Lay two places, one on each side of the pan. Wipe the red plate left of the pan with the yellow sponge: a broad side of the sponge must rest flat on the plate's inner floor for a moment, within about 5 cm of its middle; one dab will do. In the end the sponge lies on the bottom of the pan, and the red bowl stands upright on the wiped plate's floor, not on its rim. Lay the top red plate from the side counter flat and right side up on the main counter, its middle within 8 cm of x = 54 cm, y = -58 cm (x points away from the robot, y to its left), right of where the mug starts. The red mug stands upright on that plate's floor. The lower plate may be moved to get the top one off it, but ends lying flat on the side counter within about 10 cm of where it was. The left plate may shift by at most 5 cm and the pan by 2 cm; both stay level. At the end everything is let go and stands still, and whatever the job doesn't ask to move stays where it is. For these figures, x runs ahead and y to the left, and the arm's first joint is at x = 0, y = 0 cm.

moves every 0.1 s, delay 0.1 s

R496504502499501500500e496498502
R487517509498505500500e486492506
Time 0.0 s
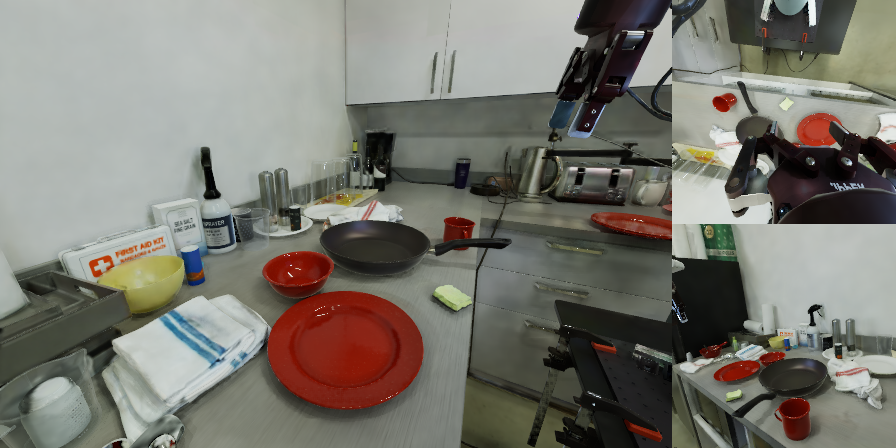C519 R578505347492598515461511409086e699453307

R474536518496510500500e471483513
R461559529494517500500e453476521
R453582537492522499500e435470530
R453601543491526498500e420470537
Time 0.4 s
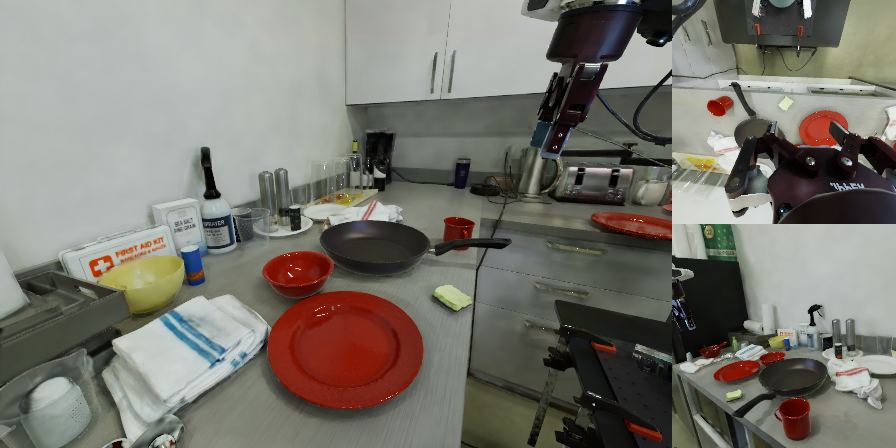C519 R572515351492599513453507412086e692449310

R458614544491529497500e411474542
R468619542491530496500e408482545
R479616537493530496500e412490546
R489604530494527496500e422498542
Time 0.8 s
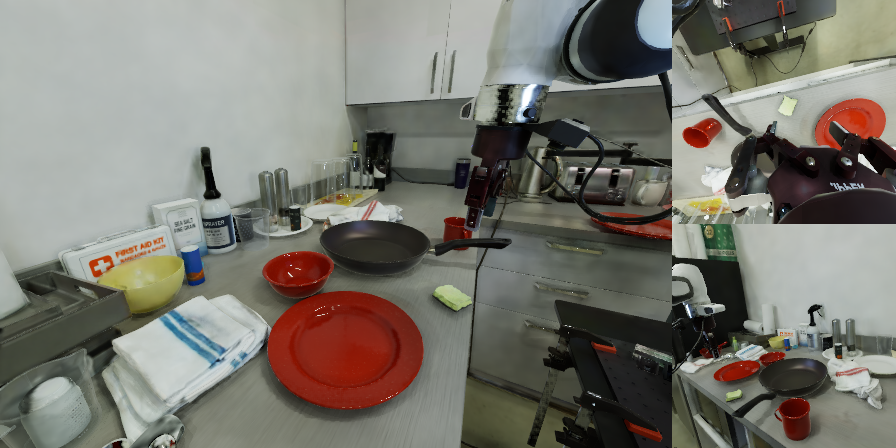C519 R561547363497600504431501428086e671442321

R495584523496523497500e437503535
R498557516498517498500e457504524
R498530511500510500500e477503513
R497510507501506501500
